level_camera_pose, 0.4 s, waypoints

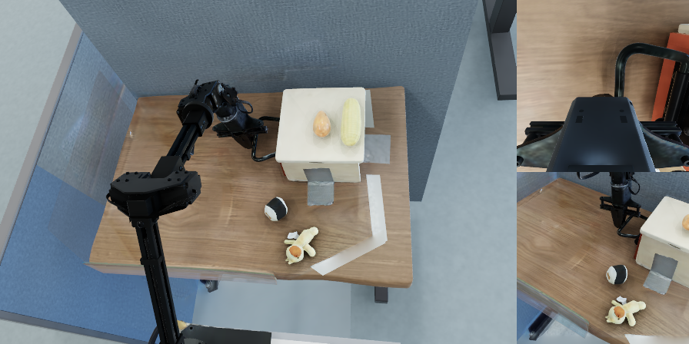R -180 728 448, 16 99 -3, 98 -16 -12, 0. Camera 767, -19 87 45, 98 21 0
R455682362516599497598484488000

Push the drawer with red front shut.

R459681361516599498598484486000
